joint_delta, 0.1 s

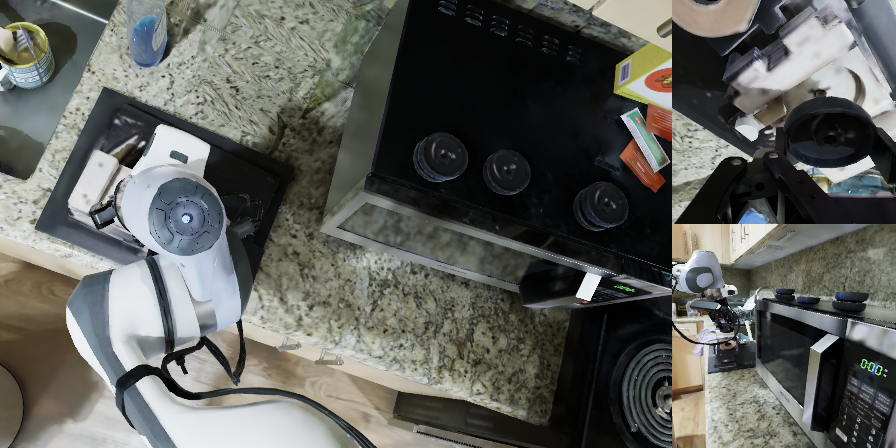R joints 11 24 10 -103 0 149 -5, 691 267 127, 32 18 -93, -45 89 2, 61. Camera 452 208 1006, 21 -25 -95, -5 -97 24

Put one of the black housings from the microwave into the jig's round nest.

R514517488514476499514460
